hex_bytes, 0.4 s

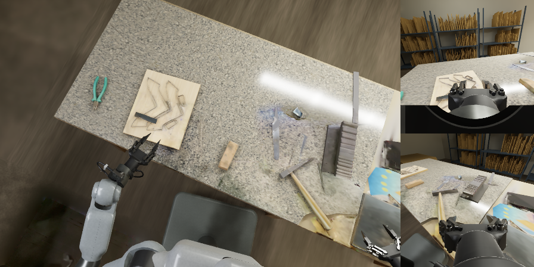R 665 1238 -66, -21 58 78, 96 -1 26, 89. L -187 1225 288, 52 30 80, 83 5 -56, 49. Camera 1372, 0 97 24, 100 0 0

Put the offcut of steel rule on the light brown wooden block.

80080080080080080000077B6D48C659A64FA249A0
